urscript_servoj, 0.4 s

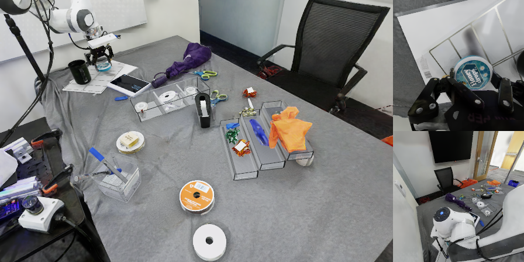R joints 41 59 6 -72 -8 130 -50, 521 530 27, 0 -1 -100, -99 -14 0, 75. Camera 284 -741 613, 39 62 -68, 82 -58 -5
servoj([0.7170, 1.0293, 0.1101, -1.2557, -0.1433, 2.2744, -0.8795])
rq_move(38)

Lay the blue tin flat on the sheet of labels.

servoj([0.7125, 1.0835, 0.1174, -1.2014, -0.1363, 2.2761, -0.8877])
rq_move(153)
